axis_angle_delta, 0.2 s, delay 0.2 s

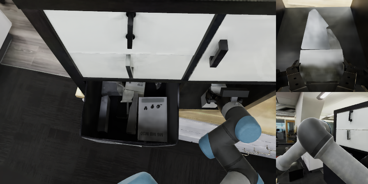R 767 -409 194, 70 10 -71, 15 -99 0, 58. Camera 402 -115 1051, 34 5 -94, 17 -99 1

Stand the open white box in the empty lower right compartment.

position: 1.4 0.3 -0.9; rotation: 0.67 0.75 0.02 0.5; gripper: 1.8
